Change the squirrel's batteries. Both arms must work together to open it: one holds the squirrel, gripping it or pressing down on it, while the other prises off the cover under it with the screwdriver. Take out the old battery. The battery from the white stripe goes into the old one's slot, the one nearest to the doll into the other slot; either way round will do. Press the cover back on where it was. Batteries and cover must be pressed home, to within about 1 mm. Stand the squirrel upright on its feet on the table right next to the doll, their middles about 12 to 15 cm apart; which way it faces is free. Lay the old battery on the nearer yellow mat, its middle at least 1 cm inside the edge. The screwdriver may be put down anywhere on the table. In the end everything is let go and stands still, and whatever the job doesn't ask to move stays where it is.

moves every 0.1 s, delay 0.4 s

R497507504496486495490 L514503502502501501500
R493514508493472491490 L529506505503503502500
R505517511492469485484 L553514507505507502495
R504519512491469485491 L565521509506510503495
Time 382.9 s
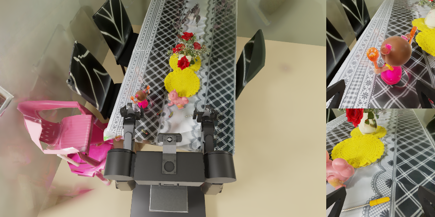C562 R559779401502536593600501498099e570789285 L445777406501536593600500499099e433790290

R498519509490467487484 L571526508506512504492
R501519510489468487490 L570527508508512506495
R504519511489469486484 L570527508508513506494e509501514
R503519510489469487490 L571527509508513507500e506500521
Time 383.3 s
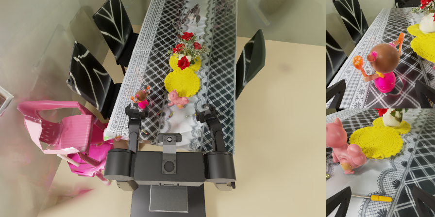C562 R556782403472546585593489536082e589783291 L456776408503525597600506495096e437791291

R503519510489469487487 L569523513509512508500
R504519510489469487493 L565521516507511506500
R504519511488470488500 L554519519504508504500
R504520510488470488500 L542515523502506503500
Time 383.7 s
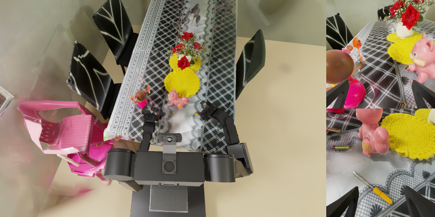C562 R553787404446563556560482578060e608768308 L481783410516510598597516482087e444792293

R502524509488470487500 L522509521500503502500e500495533
R494524506487470489500e473445569 L513506516e494495528
R491519504491484496500 L509504509499503502500
R504518501497492494500e496467524 L503507508
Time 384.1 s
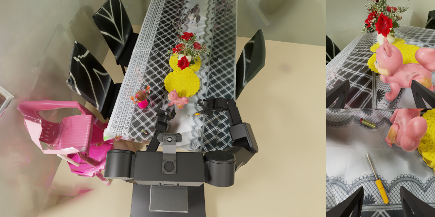C562 R555792406443580518512486598050e611753332 L503788416528500596593526473086e449791303

R504519498498500498500e500484509 L503506504
R507519493497500497500 L503504502
R506509498 L503502501e493498508
R504504501 L503502501e493498508
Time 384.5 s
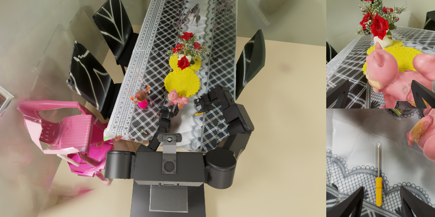C562 R552799409450586492478497598050e605739352 L507788422529499596592527472086e450790312

R503502501 L503502501
R503502501 L500503501
R503502501 L500503500
R503502501
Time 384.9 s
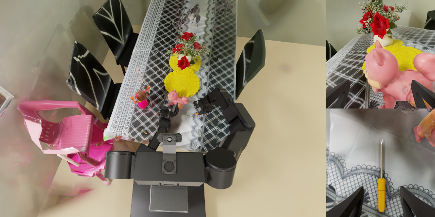C562 R553804407451587490478499597050e605736354 L508789422529500596592526472086e449789313

R502501501
hold
hold
hold
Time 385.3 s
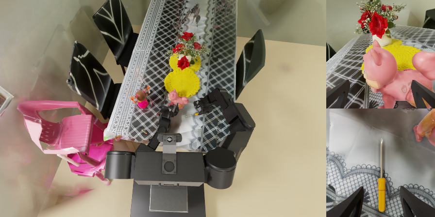C562 R553804407451587489478500598050e605736354 L508790422530500595592527471086e448789314

hold
hold
hold
R500506500 L502500510500499500500
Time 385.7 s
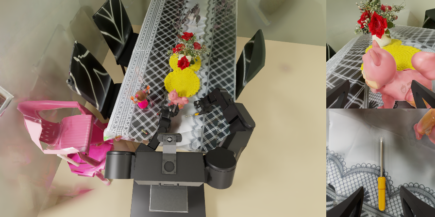C562 R554805407452587489478500598050e605735354 L508790422530500595592528471086e448789315

R500512500 L505499519
R501517499 L508498525
R499517498e494495507 L511497524
R497515498e494494508 L510500521e507491525
R499513497 L506502520e503490524
R499511500 L509500515
R497512498 L506502511
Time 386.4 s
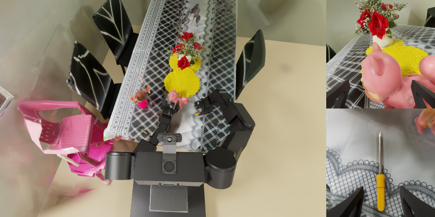C562 R555808408451587491480499598050e604735355 L510790429530500595591529471086e449787321

R496512498 L504503504
R497514497 L504504501
R497510497 L504504498e499498504
R497506496e496498503 L504504498e499498504
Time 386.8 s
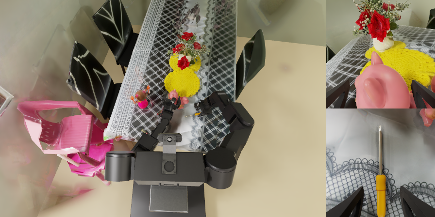C562 R555813408451587490479499598050e603734356 L511789437529500596592528472086e451784329

R496504497499500500460e497498503 L506502498500501501460
R500500500500500500500 L500500500
R500500500500500500514 L500500500500500500514
R502500501500500499534 L500500500500500500520
